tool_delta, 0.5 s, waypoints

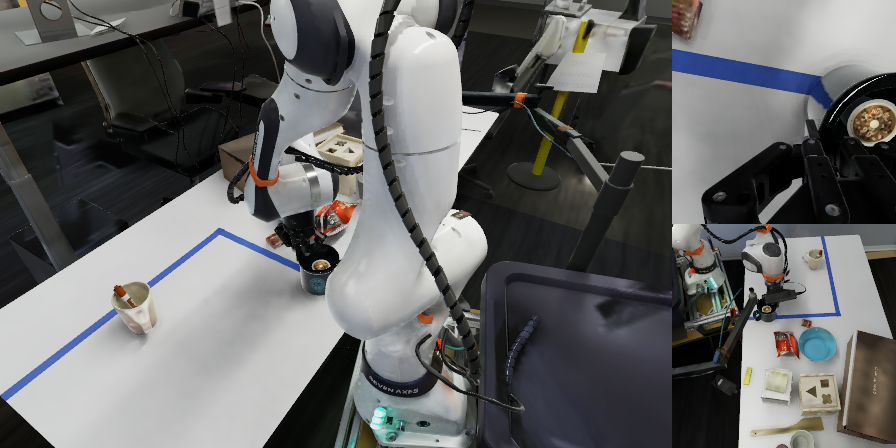R -85 717 758, 0 100 0, 93 -1 -36, 13. Camera 797, 0 63 78, 100 0 0

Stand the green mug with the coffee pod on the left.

R476498469500500500487
